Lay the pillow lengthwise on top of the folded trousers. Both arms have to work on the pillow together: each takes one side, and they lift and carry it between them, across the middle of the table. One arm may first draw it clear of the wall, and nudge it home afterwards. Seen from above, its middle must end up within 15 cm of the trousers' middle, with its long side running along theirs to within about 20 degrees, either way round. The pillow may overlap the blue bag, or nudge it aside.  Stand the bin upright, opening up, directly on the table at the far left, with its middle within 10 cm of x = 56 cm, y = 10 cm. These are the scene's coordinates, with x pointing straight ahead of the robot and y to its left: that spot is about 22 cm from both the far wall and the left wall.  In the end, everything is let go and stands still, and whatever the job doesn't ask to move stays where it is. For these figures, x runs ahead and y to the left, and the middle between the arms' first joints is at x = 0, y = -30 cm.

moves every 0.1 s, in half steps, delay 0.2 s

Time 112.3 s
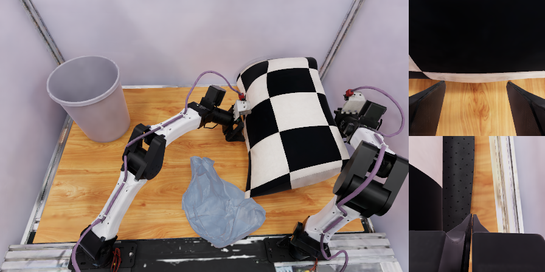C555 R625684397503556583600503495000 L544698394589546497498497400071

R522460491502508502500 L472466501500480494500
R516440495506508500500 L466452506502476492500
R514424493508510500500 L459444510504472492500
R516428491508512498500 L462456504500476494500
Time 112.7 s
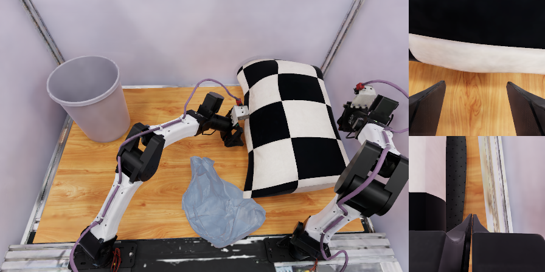C555 R629678398503554584600503494000 L542700392589546504506497400071

R518412491510514494500 L460450500500476494506
R516410491512514495500 L462442496500476494506
R516430491508512496500 L462456490498480496505
R515424485510514496514 L465448486498480496500
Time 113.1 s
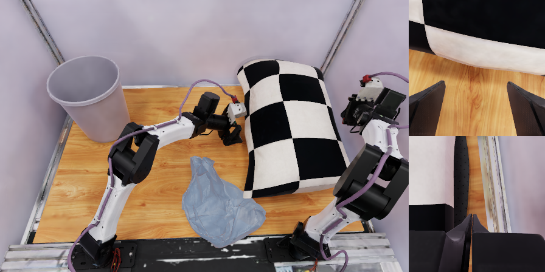C555 R629666399504549587600504493000 L538695391588544515518499402076

R511418478510516496511 L469442483500480494500
R511432477508514496511 L471458481498484498500
R507420470512516495520 L469454477498482496506
R506416464512518493520 L469450479498482496506
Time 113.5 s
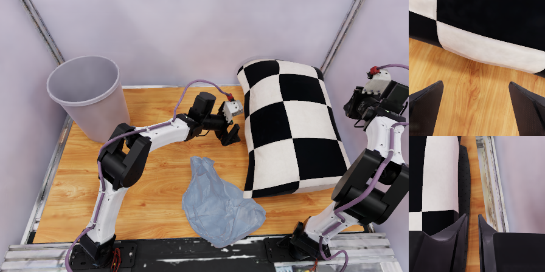C555 R628656399506544590599505491013 L535689389587543523526499403077

R508436466510518494515 L467466480496484498500
R510432464510518494523 L469460481498484498500
R512436467510520494522 L469462483498484498500
R514442469508520494516 L467472478496484498500
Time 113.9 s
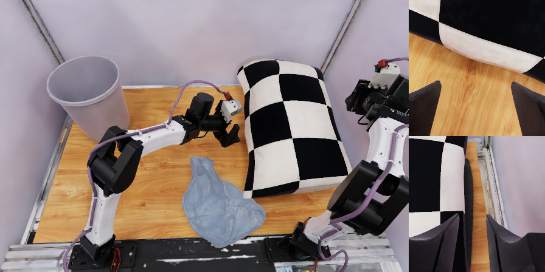C555 R626647396508538592599505490035 L534684387586542528531500405082

R517454473506520494500 L473476483496486498500
R517456475506518494521 L473480487496488498505
R519464477504518494521 L475482487496490498505
R519466477504518496516 L473486487496490500500
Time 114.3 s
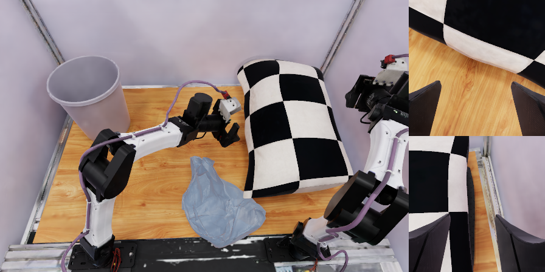C555 R625639393511534594599504487059 L532679385585540534537500407084

R519466477504518494500 L475484487496490500500
R519466479506516494500 L477484487496492498500
R519468479504516494500 L477488485496492500500
R521470481504516494500 L475492485496494500500
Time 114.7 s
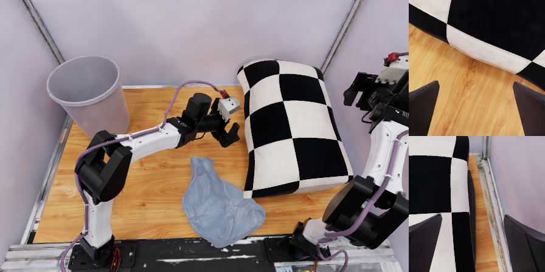C555 R624636391512532594599505486075 L531677384584540537540500408087

R521470481504516494500 L477490487496492500500
R521474483504516494500 L477492487496494500500
R523480483502516494500 L478494489496494500500
R523484485502516494500 L478498491
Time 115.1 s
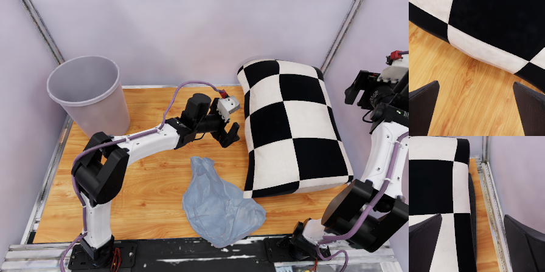C555 R623633391512530594599505485075 L530675383583540538542500409087

R525486487502516494500 L480502491
R525488487500516494500 L480502491
R525488487500514494500 L480502491
R521488489500512496500 L484500493
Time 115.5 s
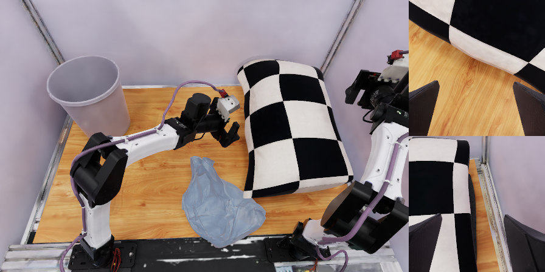C555 R623632390513530594599505485075 L530675383583540539543500410087

R516490491502510496500 L488496497
R512496495500506498500 L492498502
R508500496 L494504504
R506504500 L496508502
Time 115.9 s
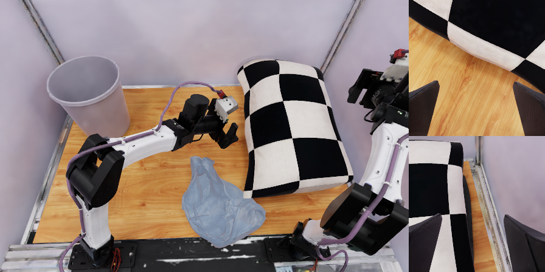C555 R625630389519529594598502480075 L529674381583540539543499410087

R502504502 L498508500
R502504502 L498508500
R502504500 L498506500
R504504502 L498506500
R502504500 L498506500
R502504502 L498506500
R502506502 L498506500
R500506502 L498504500
R500504502 L500504500
L500504500
hold
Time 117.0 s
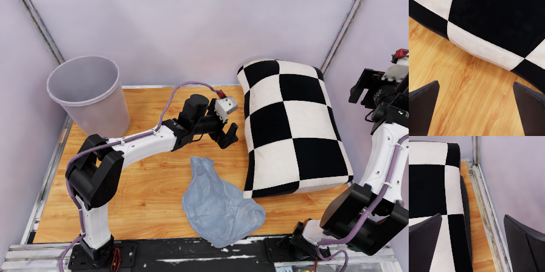C555 R626631389519529594598503479075 L529675381583540539543499410087

hold
hold
hold
hold
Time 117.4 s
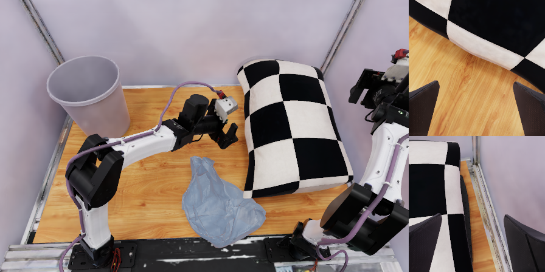C555 R626631389519529594598503479075 L529675381583540539543499410087

hold
hold
hold
hold
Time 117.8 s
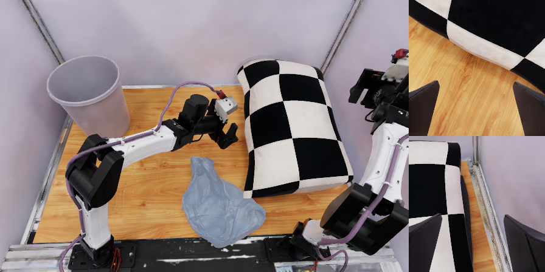C555 R626631389519529594598503479075 L529675381583540539543499410087

hold
hold
hold
hold
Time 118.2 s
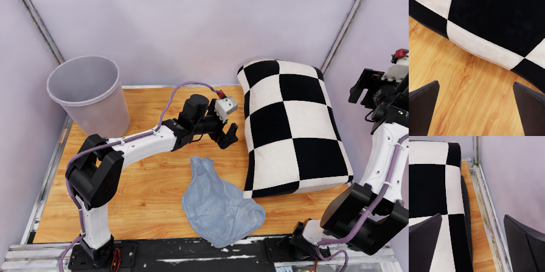C555 R626631389519529594598503479075 L529675381583540539543499410087

done
